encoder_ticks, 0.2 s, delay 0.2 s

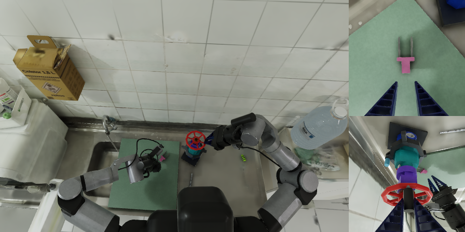R joints -79 -72 36 -101 -109 82 71, 407 -110 262, 15 47 -87, -95 31 0, 17. L joints -79 85 -82 -131 67 45 55, 367 158 58, 37 -33 -87, -67 -74 0, 30. Camera 58 50 1170, 48 0 -88, -2 -100 -1
1150,1231,2462,896,809,2981,2853,17,1146,3017,1110,561,2810,2564,2673,30

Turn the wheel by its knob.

1093,1324,2501,1060,851,3012,2785,11,1146,3017,1110,561,2810,2564,2673,30
